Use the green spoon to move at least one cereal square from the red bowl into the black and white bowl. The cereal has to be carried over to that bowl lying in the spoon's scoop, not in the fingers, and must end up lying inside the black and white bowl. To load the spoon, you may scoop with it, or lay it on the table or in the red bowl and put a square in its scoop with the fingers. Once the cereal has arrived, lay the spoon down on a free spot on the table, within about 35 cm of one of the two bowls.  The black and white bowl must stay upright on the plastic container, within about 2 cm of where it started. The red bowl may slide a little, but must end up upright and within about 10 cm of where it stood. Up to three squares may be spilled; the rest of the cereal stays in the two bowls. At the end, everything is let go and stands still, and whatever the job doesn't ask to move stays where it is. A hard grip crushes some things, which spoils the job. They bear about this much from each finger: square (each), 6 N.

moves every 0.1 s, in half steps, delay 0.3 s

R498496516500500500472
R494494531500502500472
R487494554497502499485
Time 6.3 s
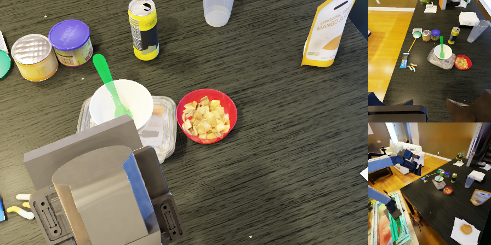C557 R479623298468566568590500543073

R485504570495502498507
R484512588492504497500
R485516599492502497500
R483522606492502497500
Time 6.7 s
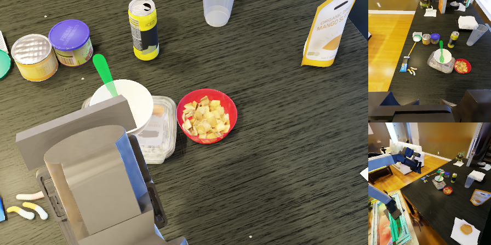C557 R477620305468564569591500542047

R484532608492500497500
R485542605492500497500
R488548602492500497500
R493554597492500497500
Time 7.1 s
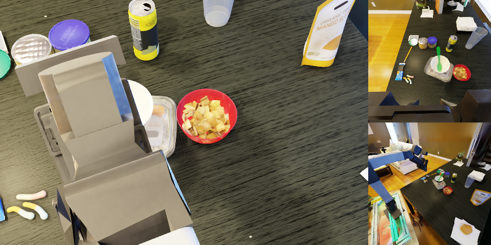C557 R474620323470566569592500539047

R494558595492498497500
R496566589492498497500
R499572586492498497500
R501576576490500498500
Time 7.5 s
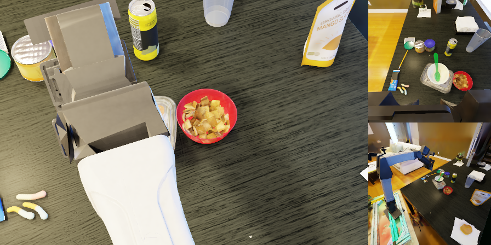C557 R472625340472567569593500538047

R503576571490500498500
R506568552492498497500
R505560537492498497500
R506554528492498497500
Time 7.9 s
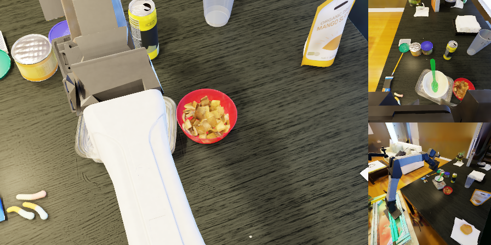C557 R471633354473568568593501536047

R504550529493498499500
R504546520493498499500
R507546510492498497500
R506540504492498497500
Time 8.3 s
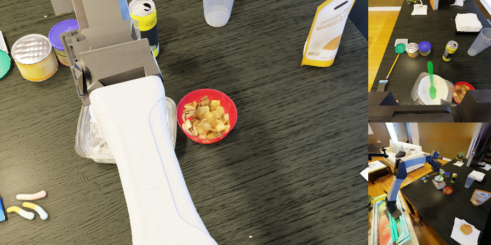C557 R471637359473568568593500536047

R503536503492498497500
R503536503492498497500
R503536503492498497500
R504536498492498497500
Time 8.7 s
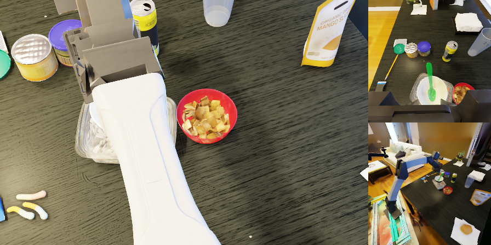C557 R472638360473568568593500536047

R504526498493498499500
R503512497
hold
hold
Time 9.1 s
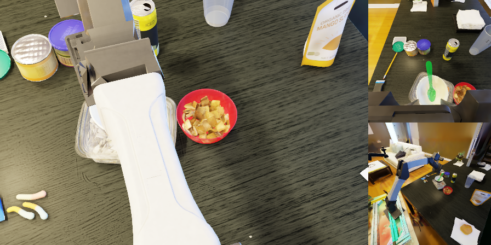C557 R472642361474570566593500537047

hold
hold
R492506517505498502500
R487512534509498505500
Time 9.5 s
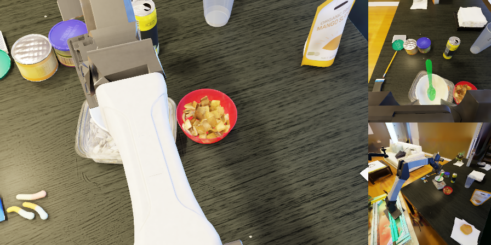C557 R472643360473571565593501537047

R476528563517494508500
R468542582522492510500
R468546582522490510500
R472544571520488511500
R478530554515490509500
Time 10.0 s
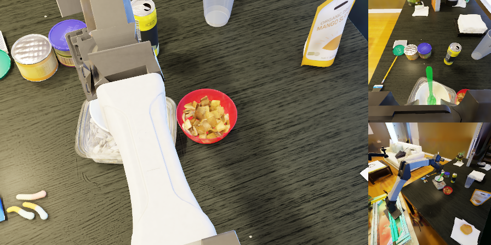C557 R469645370469563571592501540047

R483516540511494506500
R486502528511496504500
R486496524510496502500
R488498518505498502500
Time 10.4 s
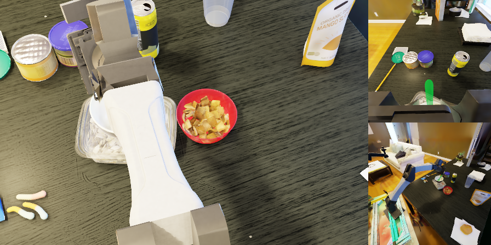C557 R465655380463555575590502544047

R488504516
R486512513503498501500
R487516510
R484516509
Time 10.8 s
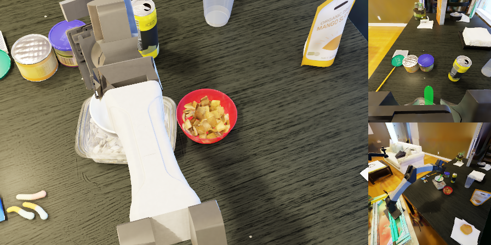C557 R464654383461552576589501545047

R483512510
R484510509
R486510508
R488512507
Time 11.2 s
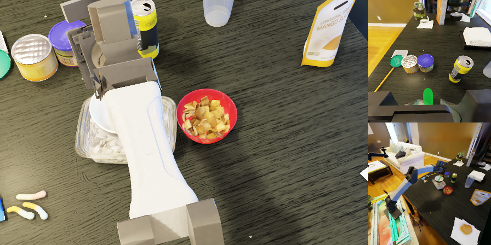C557 R463657384461552576589501545047

R488514507
R489514505
R489514505
R490510502
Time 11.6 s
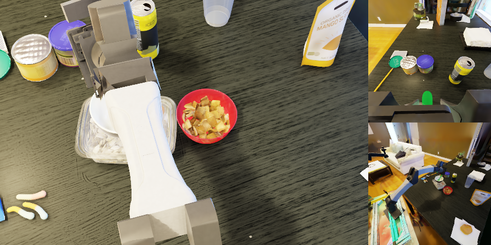C557 R463658386461552576589501545047

R490504502
R489502500
R489500500
R491502500
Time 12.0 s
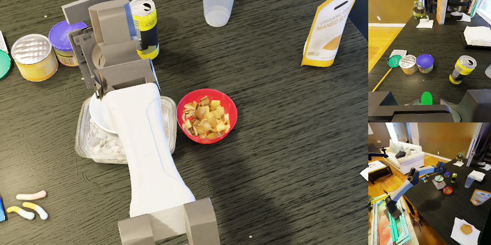C557 R463660387461552576589501545047

R491504500
R491504500
R493504499
R492502497
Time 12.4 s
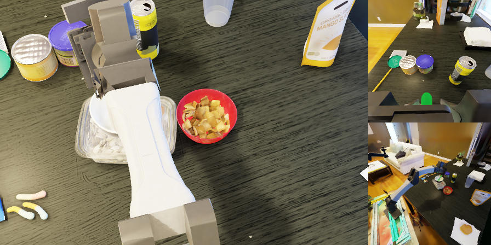C557 R463659387461551576589501545047

R495500498
hold
hold
hold
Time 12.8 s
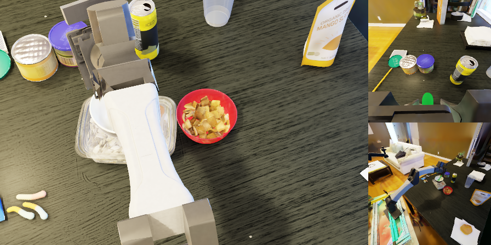C557 R461660387461552576589501545047

hold
R502500499500500500460
R502500499500500500460
R502500499500500500468
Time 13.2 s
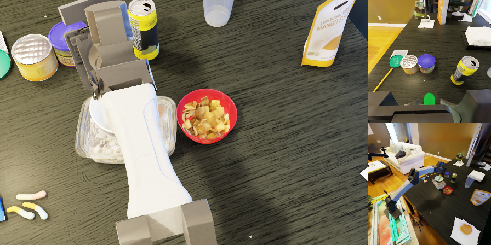C557 R461660387460552576589501546047

R502500499500500500482
R502500499500500500482
R502502499498500501482
R502482499503500501490
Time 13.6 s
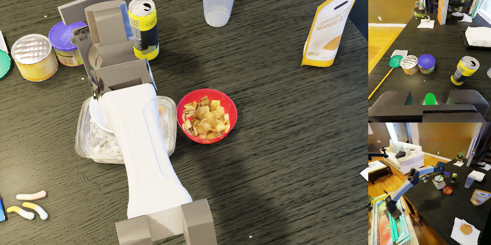C557 R461660387460551576589501546018

R502460499505500502490
R504424498511500504490
R504384498518500505490
R503358497522500506490
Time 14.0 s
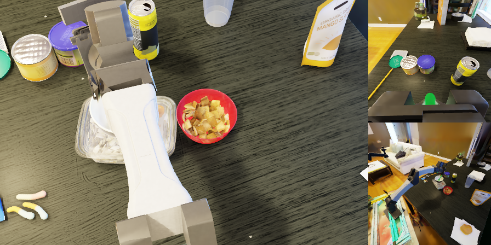C557 R461660387460551576589501546018

R505336496525500507490
R504350494523500507490
R504376494520500506490
R503408497515500504490
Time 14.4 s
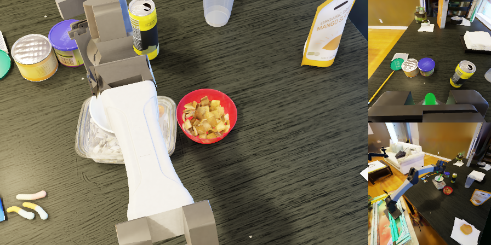C557 R461651387460547579589500546018

R505434496510500502490
R505448496508500503490
R504448498508500503490
R504448498508500503490
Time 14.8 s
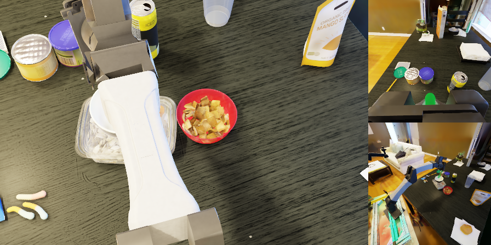C557 R461642387459542581589499546018

R504446498508500503490
R502448499510500502490
R500448500510500502490
R500454500510500502490
R501468502507500501490
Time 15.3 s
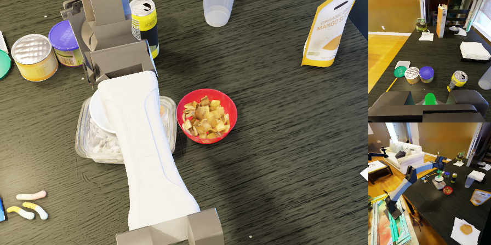C557 R461641386459543581589499546018

R501490502
R499508503
R498516501
R501514502
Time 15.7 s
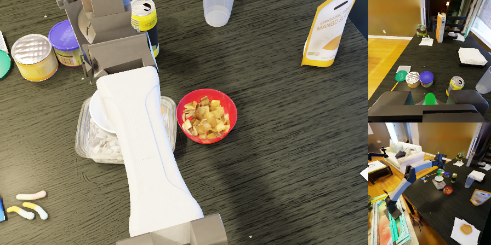C557 R461633386459538583589498546018

R501514502
R500514500
R498514501
R500514500
R501514502
R501514502
R516524491492494492490
R530534480488488483490
R546550447477468468490
R566554423473454459490
R580540395473436459490
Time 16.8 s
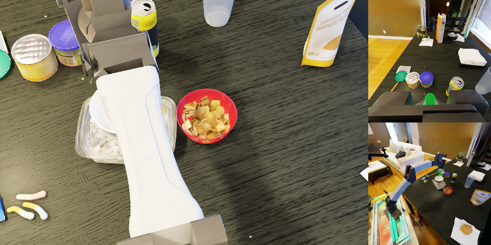C557 R462635385458541581588497547018

R579514377478422466490
R571500368486412473490
R561500370492406482490
R553528378500404485490
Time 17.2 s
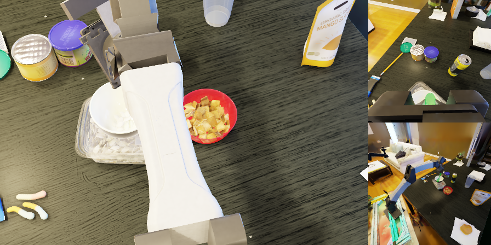C557 R475649368453569554573496568018

R551556392507402486490
R552590405512406482490
R553606413514408478490
R550608416517412479490
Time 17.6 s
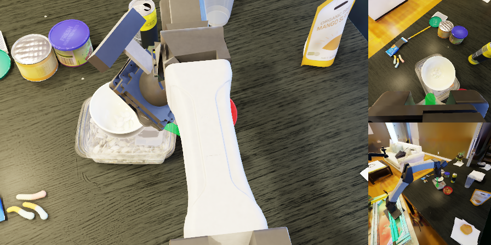C557 R486654346442578523537500593018

R549600417520414480490
R544580426519424483490
R540562432516434486490
R528542450511450491490
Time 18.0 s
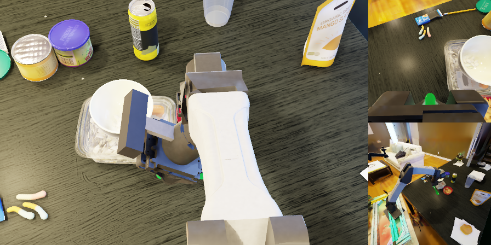C557 R493674330444583498494498600018

R522532462508462494490
R516526473505474496490
R515528474499482498490
R513532475495490498490
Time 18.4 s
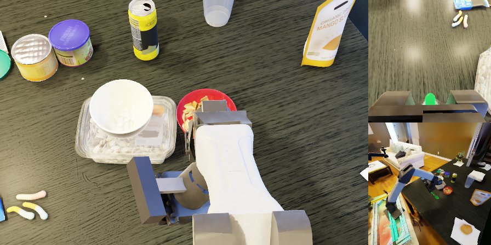C557 R498685320450586485465496594018

R512540473490494498490
R510548469486496498490
R509554465482498499490
R510550467484500498519
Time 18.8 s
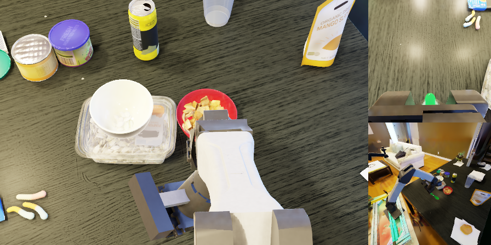C557 R498687319451586484460495592018

R508538473488500499519
R509526476490500498518
R507524477490500498500
R507524477490500498500
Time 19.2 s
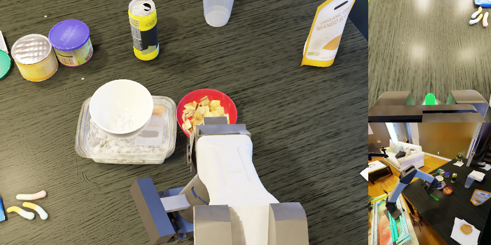C557 R498690317452585481460498591037

R507524477490500498500
R506522480491500500500
R507516486493500499500
R504508494
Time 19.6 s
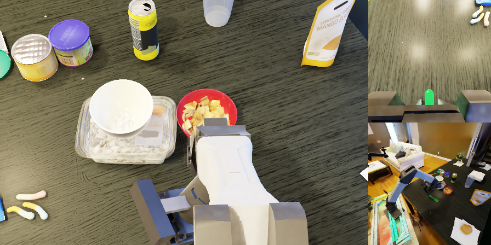C557 R499691316452585480460499591037

hold
hold
hold
R500480509507500501500
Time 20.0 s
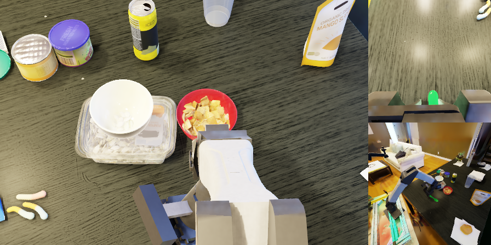C557 R499694315452585478460502592037

R498462516512500501500
R499422531522504499500
R500380548533508496500
R516378556527534482487
R532398552512560468487
R542436540496584460500
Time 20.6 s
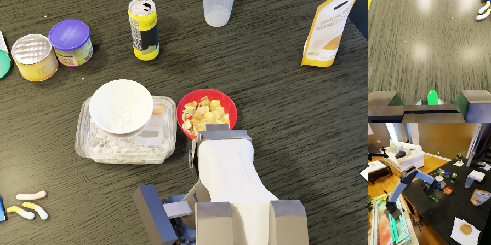C557 R500689316453586481460498592037

R545456537490596458500
R538462536493602459500
R532468534495606463500
R526478528498610466500
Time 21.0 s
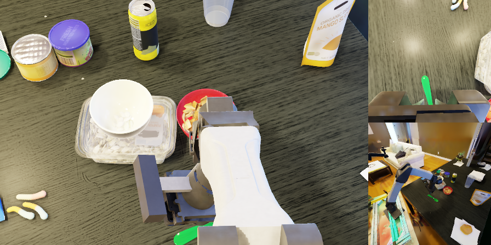C557 R506679322465594495491502600024

R521480528501612469500
R514476531509612470500
R507472536515612474500
R502472539522614475500
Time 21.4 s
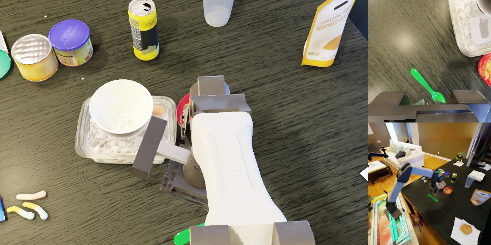C557 R512677326484599504540503591024

R499472542527614477500
R494472546533612481500
R491474550537610484500
R487474554543610488500
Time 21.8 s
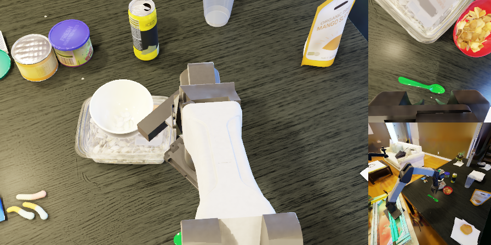C557 R515675330507599514584487553024

R487474558548608490500
R484474562553606492500
R483472566558604494500
R483470571562600497500
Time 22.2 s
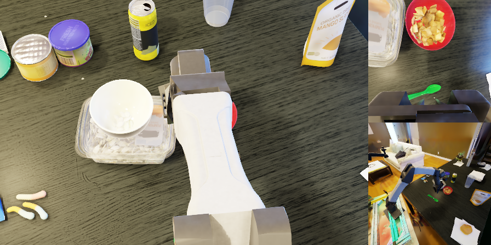C557 R515673335523595521596475508024

R485468575565598498500
R486466576566592501500
R488466576566586501500
R489472573558568503500
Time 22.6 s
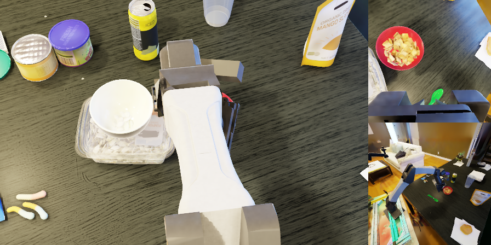C557 R515671343541587529586474456024

R490480570549554502500
R491490559534536502500
R491498550523522503500
R490502542514512502500
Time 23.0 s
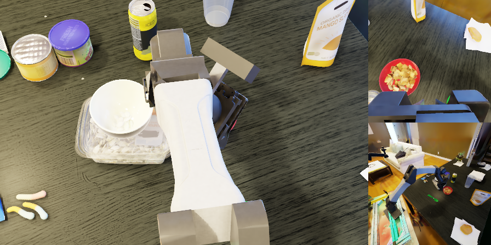C557 R515669353554577534563490423024

R492502536512508503500
R491498530510506502500
R491496524510504502500
R491490519510502502500
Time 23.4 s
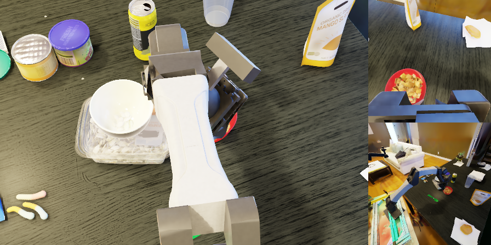C557 R515672359557575533556494418024

R492486517510502502500
R491486515508502503500
R490486513508502503500
R490486513508502503500
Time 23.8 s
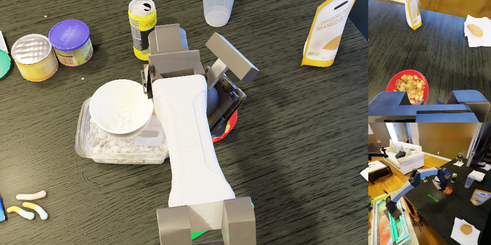C557 R515674360557575533556495417024

R490486511507502501500
R491488510505502502500
R495494504
R495500502
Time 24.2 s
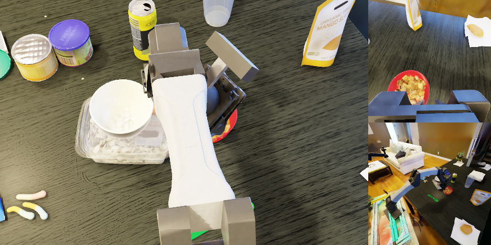C557 R515673361557575534555496417024

R496502500
R497502499
hold
hold
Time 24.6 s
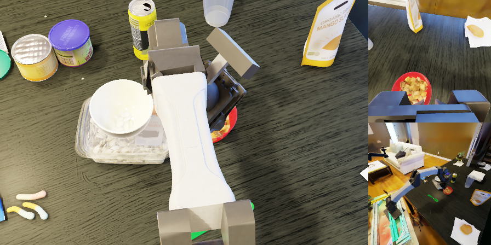C557 R515672362557575535554498416024

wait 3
R507514506503500501500
R518528512
R529546507502502499500
R536552502
R535550491
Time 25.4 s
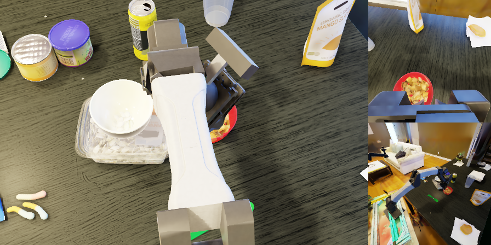C557 R514674364556574537554501416024

R535534491
R527528488494502501500
R521524484491500500500
R514518487492500501500
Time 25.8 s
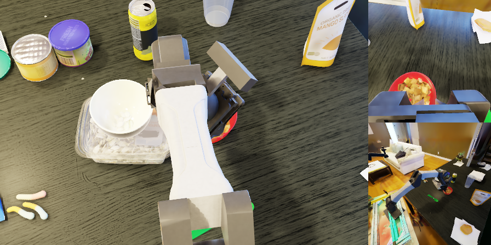C557 R516683365557573537554501416024

R514518487492500501500
R515518489494500501500
R515518489495500502500
R515518489495500502500
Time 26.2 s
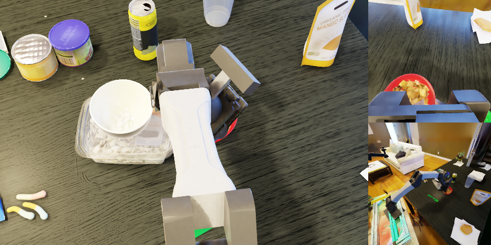C557 R517683364557573537554500416024

R513518490495500502500
R506512493
R496502500
R492498501
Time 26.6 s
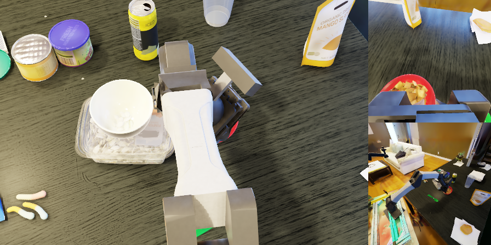C557 R519685363558574535553498415024

R493494503
R495492504
R497490503
R497488503
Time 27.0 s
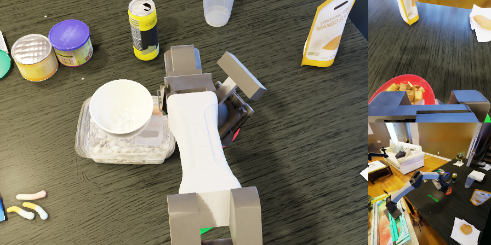C557 R520687363557575534554497416024

R499490503
R502490504
R502490504
R499490503
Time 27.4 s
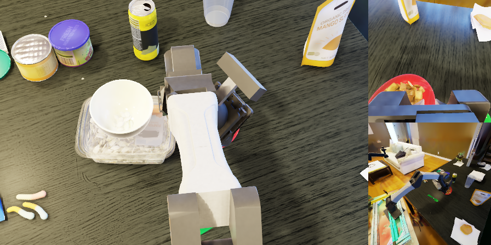C557 R519687363557575534554498416024

R498488505
R494486507
R493482510504500500500
R494480516506500499500
R493478518509500500500
R492476521511500500500
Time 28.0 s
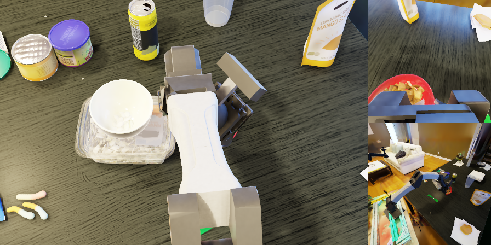C557 R519687362556575533554497416024

R491478519508500499500
R491474519510500498500
R490474522511498500500
R489478520510498498500
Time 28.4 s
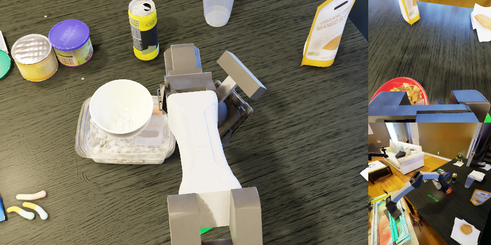C557 R519686363556575535554499416024

R489476516508498499500
R489476516508498499500
R488472518508498499500
R488470518510498498500
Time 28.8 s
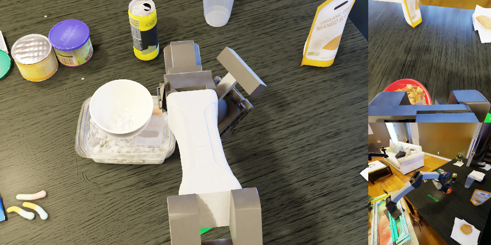C557 R519685365556574537554501416024

R487466521511498500500
R487468521511498500500
R487456521511498500500
R487442521513498499500
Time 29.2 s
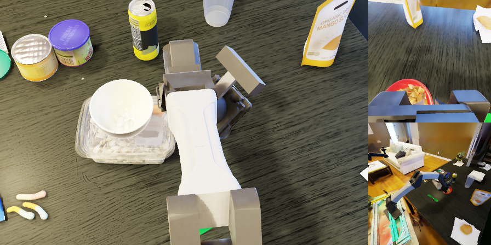C557 R518684366556574538554503416024

R473436512506492493500
R455436498497486488500
R451436498496484486500
R456448500497484484500
